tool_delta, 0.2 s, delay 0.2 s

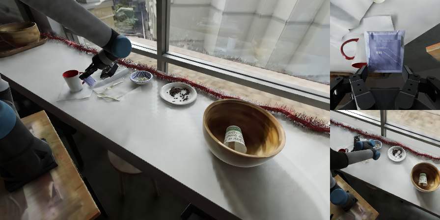R -411 435 756, -81 58 5, -6 0 -100, 63. Camera 589, 1 67 74, 100 -2 0

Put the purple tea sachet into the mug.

R375435573489468494501
